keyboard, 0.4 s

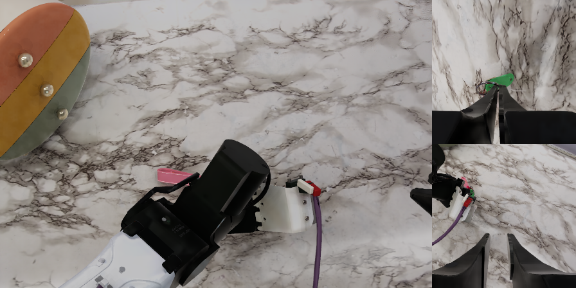R 207 481 155, -61 36 71, 76 1 65, 23. L 0 693 214, 36 79 49, 17 46 -87, 5. Camera 754, -2 92 38, 100 2 0

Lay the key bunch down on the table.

L> d11 f10 w15 k1 j1 x5
